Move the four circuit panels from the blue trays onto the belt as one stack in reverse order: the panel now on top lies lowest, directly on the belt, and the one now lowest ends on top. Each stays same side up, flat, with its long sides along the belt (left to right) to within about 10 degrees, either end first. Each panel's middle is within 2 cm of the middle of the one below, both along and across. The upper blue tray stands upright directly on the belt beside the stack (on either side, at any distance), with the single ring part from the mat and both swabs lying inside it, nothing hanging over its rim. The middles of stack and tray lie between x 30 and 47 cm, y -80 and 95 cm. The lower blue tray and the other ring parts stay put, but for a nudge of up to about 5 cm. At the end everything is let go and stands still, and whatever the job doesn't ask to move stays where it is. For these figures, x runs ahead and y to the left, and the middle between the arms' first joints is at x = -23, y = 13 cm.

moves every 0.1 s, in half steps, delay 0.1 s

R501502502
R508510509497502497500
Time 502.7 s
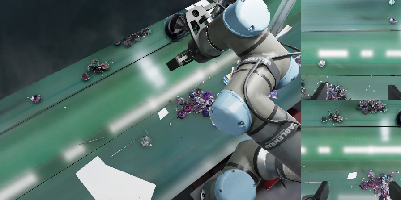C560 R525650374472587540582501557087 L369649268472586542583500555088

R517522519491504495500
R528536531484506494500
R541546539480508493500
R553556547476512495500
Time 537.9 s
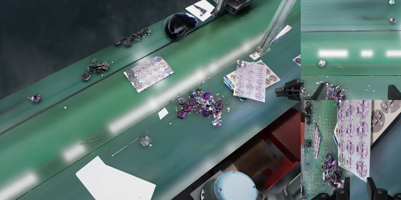C560 R643736398420555521553583484028 L369649268472586542583500555088

R485562506510504528500
R494530502505504513500
R498508501
hold
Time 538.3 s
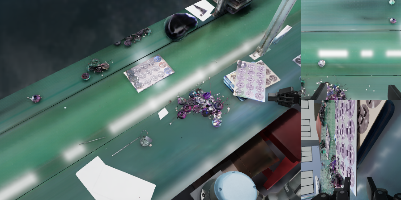C560 R639747399411538525536593489028 L369649268472586542583500555088

hold
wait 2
R493502503
R483504505
R475504508
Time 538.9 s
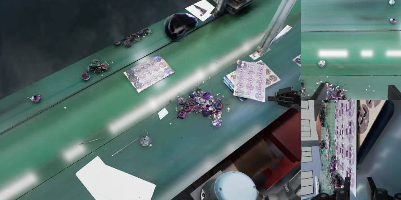C560 R639748399411538526536593489028 L369649268472586542583500555088

R475500508
R477500508
R477500508
R477500508
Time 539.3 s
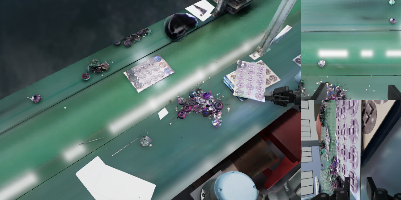C560 R634748401411538526536593489028 L369649268472586542583500555088

R477500508
R486496504500500500492
R496494502500500500492
R502488499499500503489
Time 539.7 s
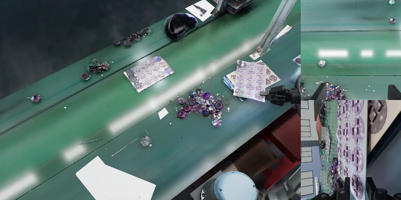C560 R631748402411538526536593489024 L369649268472586542583500555088

R502482499500500504500
R502476499502500506493
R501474502
R499472503502500506484
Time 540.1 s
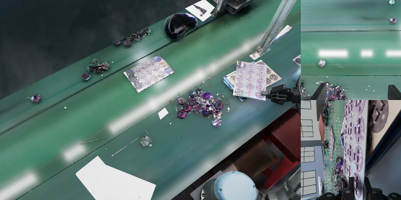C560 R631745401410535526533594489014 L369649268472586542583500555088

R497472503502500506487
R496472502502500506488
R494474502502500504492
R497470503502500504493
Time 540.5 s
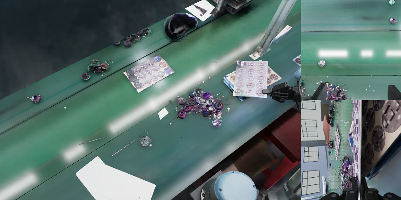C560 R630740402409532526530595490007 L369649268472586542583500555088

R499468503501500502493
R501472502
R500484500
R500494500
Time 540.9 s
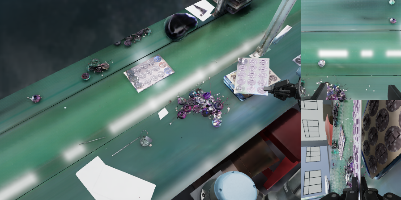C560 R630735402409531526529595491007 L369649268472586542583500555088

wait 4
R498496501499498498493
R488488503500498494493
R474476505500496489493
R457464505497496484493
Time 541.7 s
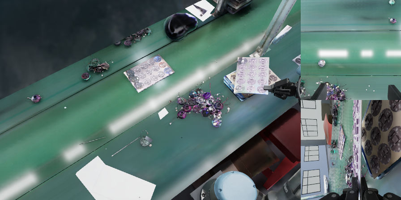C560 R629733402409533525532594491007 L369649268472586542583500555088

R445452504498496479493
R434442504498498475493
R426436501499500472493
R420432497500502470493
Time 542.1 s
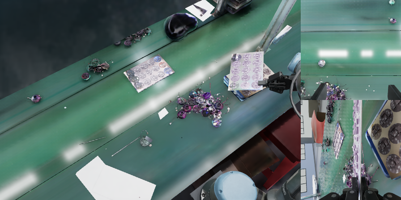C560 R618724403414545523544589490007 L369649268472586542583500555088

R416428492502506469493
R415424488507510471493
R416424486511514474493
R418426480512516477493
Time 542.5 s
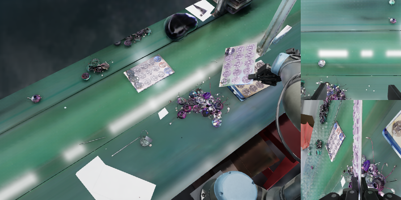C560 R603710402425560528560579490007 L369649268472586542583500555088

R422428474514516481493
R429432471516516487493
R437440468518516490493
R446448471516516496493
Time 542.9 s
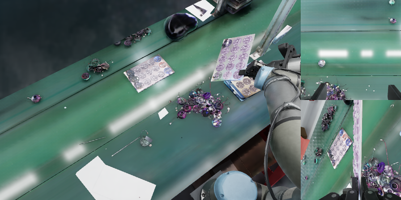C560 R589697397436565541568573490007 L369649268472586542583500555088

R456458473514512496493
R467468479511510500493
R479482485506506500493
R491492493
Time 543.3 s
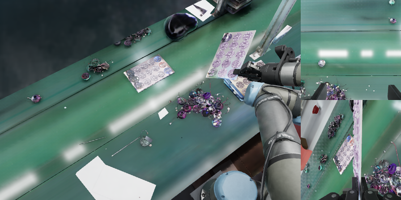C560 R581690392441562552569572491007 L369649268472586542583500555088

hold
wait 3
R498506505
R491516515497500499493
R481528532495502498493
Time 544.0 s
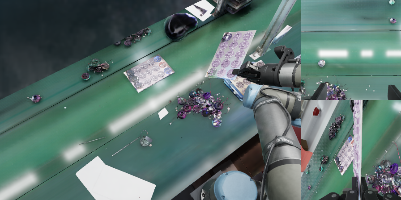C560 R580689392442562552569572491007 L369649268472586542583500555088

R468542548490506496493
R455554563489508494493
R440566573489510494493
R424572582490512496493
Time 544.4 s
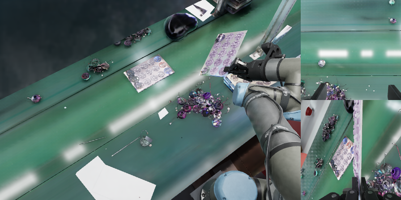C560 R574697402445567551570569484007 L369649268472586542583500555088

R408576586490516498493
R393576586493518499493
R377574580496520500493
R363572571497522503493
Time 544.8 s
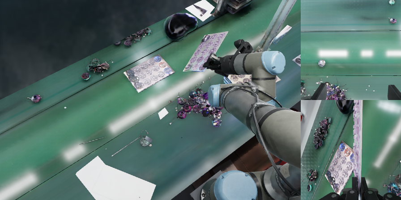C560 R557711418452570552569567474007 L369649268472586542583500555088

R354566560499524509493
R347562545502524514493
R347556528503524518493
R349550512505522522493
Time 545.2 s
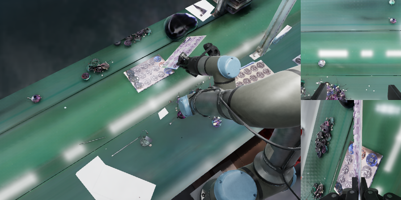C560 R530722428456567560560571464007 L369649268472586542583500555088

R358542499504522524493
R368536486502518525493
R386528477502516525493
R404524473501514523493
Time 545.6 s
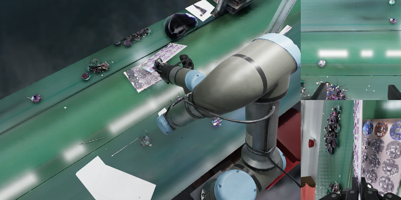C560 R504729428455559567543580459007 L369649268472586542583500555088

R424518474502512521493
R445514478501508517493
R468508485500504511493
R487506495
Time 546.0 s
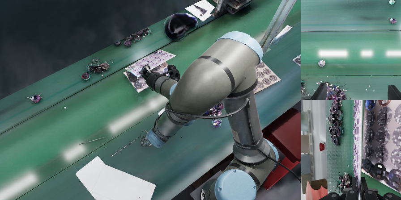C560 R490732423452552571530585457007 L369649268472586542583500555088

R497502499
hold
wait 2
R499506498
R499514498
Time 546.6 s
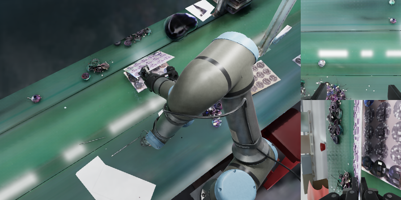C560 R489733423452552571529586457007 L369649268472586542583500555088

R501520497
R503520497
R501518497
R501520497
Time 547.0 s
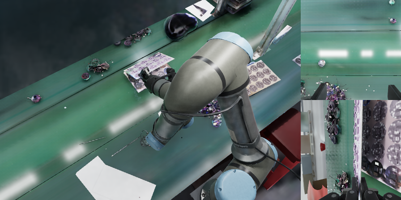C560 R489736423452552571528586457007 L369649268472586542583500555088

R503526497493500494521
R504530494485500491521
R503532492482500488521
R504530494485500491510
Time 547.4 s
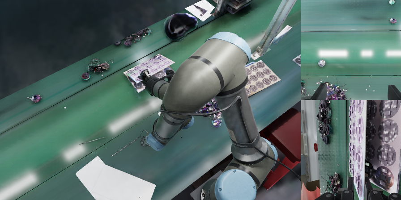C560 R490741421454557568532582452023 L369649268472586542583500555088

R504530494488500492500
R506530493489500494500
R508526488491500493500
R511518485494500496500
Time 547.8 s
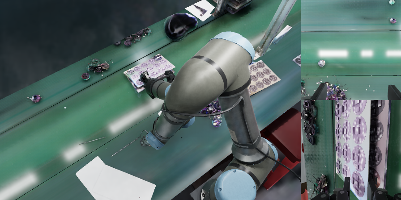C560 R491746420457565563536576446028 L369649268472586542583500555088

R508510488
R508502488
R509500485
R512500482
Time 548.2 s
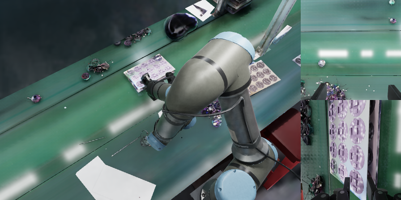C560 R492748418458567562537574444028 L369649268472586542583500555088

R511498485
R510496487
R510496487
R508496488
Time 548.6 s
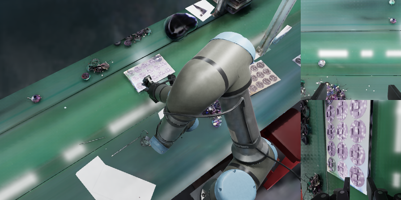C560 R494748415458567561537574444028 L369649268472586542583500555088

R506496489
R507486491
R507476491
R508470488
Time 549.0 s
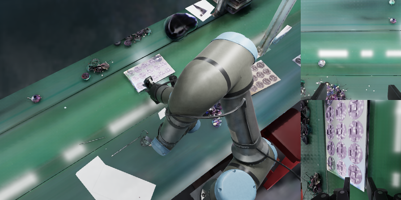C560 R496746413458567562537574444028 L369649268472586542583500555088

R505480491
R505490496
hold
hold
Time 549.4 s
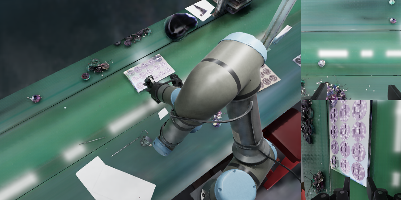C560 R496743412458567562537575444028 L369649268472586542583500555088

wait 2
R512498503499500498500
R547492515497502497500
R596482527491504495500
R643472531489504494500
R671464523488504497500
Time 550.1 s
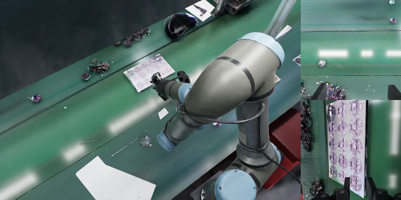C560 R508741415461570560538572441028 L369649268472586542583500555088

R682458510488506498500
R678456494489506500500
R659456481492506501500
R622464476495504504500
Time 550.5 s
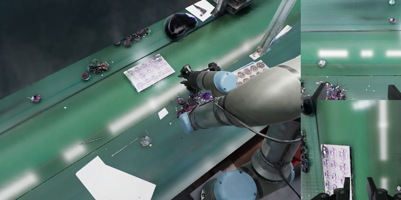C560 R541734416463575556536567435028 L369649268472586542583500555088

R577476483
R534490492
R507498497
hold
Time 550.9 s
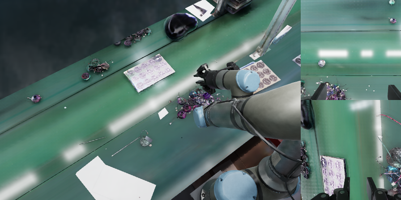C560 R554730413463575555534566433028 L369649268472586542583500555088

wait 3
R508502503
R532504508497500499500
R564510518
R600512525498500496500
R631514527
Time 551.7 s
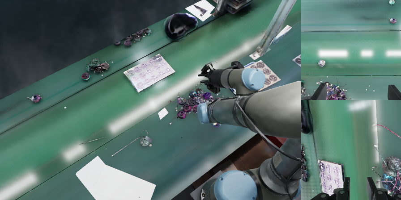C560 R561731415463576554535565433028 L369649268472586542583500555088

R660512524
R680512515503498501500
R694508503506498504500
R703504488509500505500
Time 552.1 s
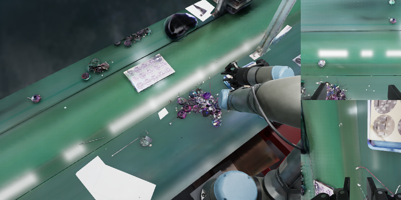C560 R591733419464575555536566434028 L369649268472586542583500555088

R705500472513504505500
R696498461515506505500
R677494451517506504500
R651492451514506503500
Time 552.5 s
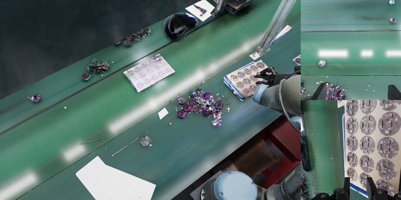C560 R628733413463569562532572438028 L369649268472586542583500555088

R616494455512504502500
R573496471507504501500
R531500487
R507500497
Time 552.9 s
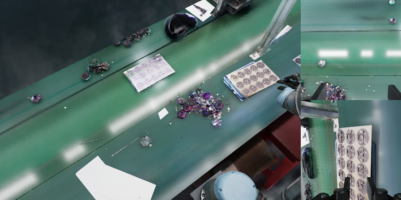C560 R647731406464565567529576442028 L369649268472586542583500555088

hold
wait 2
R510508513504500500500
R535530542510500504500
R562562569519500509500
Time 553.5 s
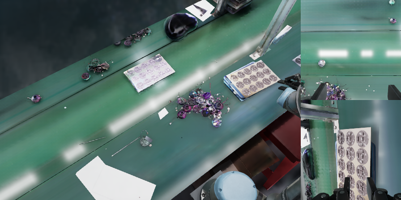C560 R648732408464563568529578444028 L369649268472586542583500555088

R575590579523500514500
R566596563523500512500
R544576538517500508500
R520538516508500503500
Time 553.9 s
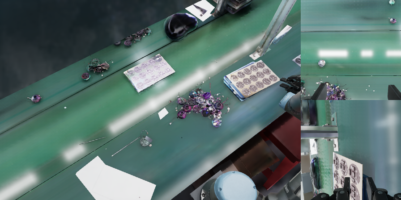C560 R660747420459551576523586455028 L369649268472586542583500555088

R506512504
R500500500
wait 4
R497502508
R492504517
R488504523
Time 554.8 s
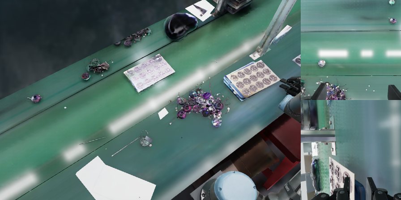C560 R661750422459548577523587457028 L369649268472586542583500555088

R488504523
R490502522
R490502522
R490502522
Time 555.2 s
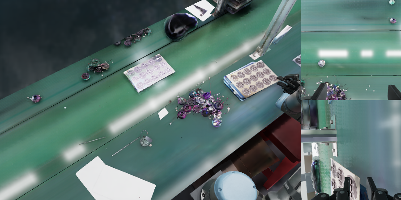C560 R660750425459548577523587457028 L369649268472586542583500555088

R488502523
R495498513500500500495
R499494503500500500495
R501486497500500500492
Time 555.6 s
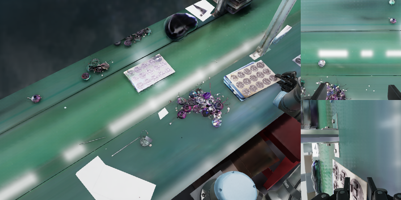C560 R658750429459549577522587457025 L369649268472586542583500555088

R502478499
R500472500500500500494
R499470503
R499468503500500500495
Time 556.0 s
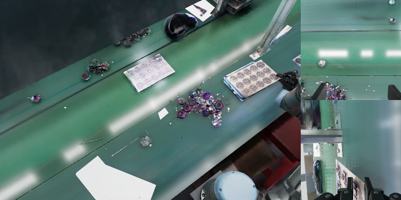C560 R658746429459549577523587457018 L369649268472586542583500555088

R497470503
R496470506500500500495
R494470507
R495470509500500500486
